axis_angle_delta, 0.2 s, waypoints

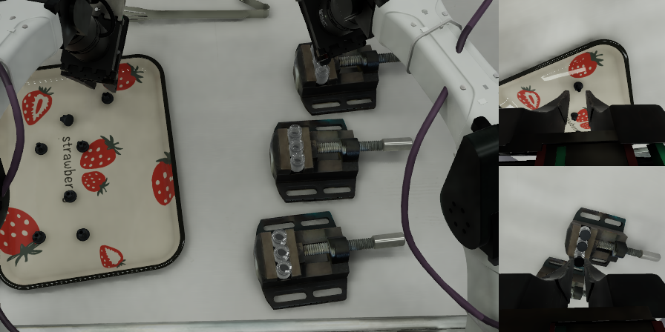R 475 -121 107, 41 16 -90, 36 -93 0, 18. L 455 213 49, 30 -6 -95, -19 -98 0, 25. Camera -5 5 857, 37 -2 -93, -1 -100 2

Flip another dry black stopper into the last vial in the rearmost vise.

right position: -0.1 0.0 -1.4; rotation: -0.29 0.96 0.00 1.7; gripper: 0.0
left position: -0.4 0.1 -1.6; rotation: 0.24 0.95 -0.21 2.4; gripper: 2.5
